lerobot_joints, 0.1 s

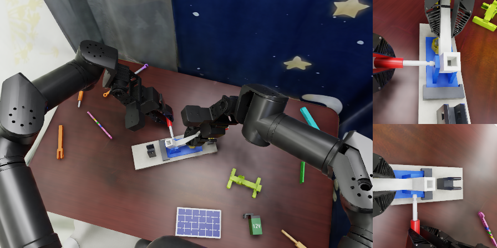R joints -103 -17 117 -84 -55 14 52, 429 77 81, -25 46 -85, 89 46 -1, 18. L joints -104 41 -133 -66 5 -53 -27, 488 169 58, 0 -55 -84, -40 77 -50, 16. Camera 148 14 969, 35 9 -93, 26 -97 0
{"right_j1.pos": -102.9, "right_j2.pos": -17.3, "right_j3.pos": 117.3, "right_j4.pos": -84.4, "right_j5.pos": -54.5, "right_j6.pos": 13.8, "right_j7.pos": 51.9, "right_grip.pos": 19, "left_j1.pos": -104.3, "left_j2.pos": 41.0, "left_j3.pos": -132.6, "left_j4.pos": -65.5, "left_j5.pos": 4.8, "left_j6.pos": -52.9, "left_j7.pos": -26.9, "left_grip.pos": 17}

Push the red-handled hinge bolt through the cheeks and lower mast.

{"right_j1.pos": -103.0, "right_j2.pos": -17.4, "right_j3.pos": 117.2, "right_j4.pos": -84.4, "right_j5.pos": -54.6, "right_j6.pos": 13.8, "right_j7.pos": 52.1, "right_grip.pos": 0, "left_j1.pos": -104.7, "left_j2.pos": 41.3, "left_j3.pos": -132.9, "left_j4.pos": -66.7, "left_j5.pos": 4.6, "left_j6.pos": -52.0, "left_j7.pos": -27.3, "left_grip.pos": 0}
